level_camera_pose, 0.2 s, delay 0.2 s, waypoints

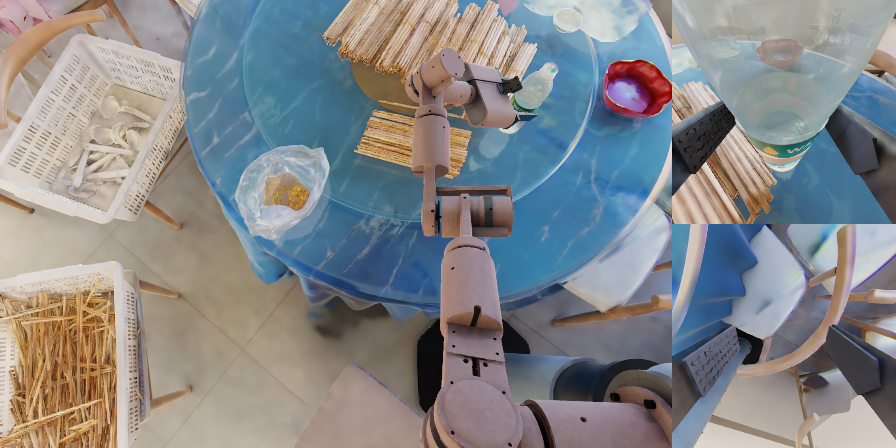R 966 846 297, 2 100 3, 100 -2 -8, 82. L 430 841 552, 86 47 21, 24 0 -97, 82. Camera 982, -2 96 28, 100 2 0
R741711324502600503600498492082 L607710388586547521524500403082

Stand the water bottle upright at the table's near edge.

R742711324 L609710388586547521524499403050
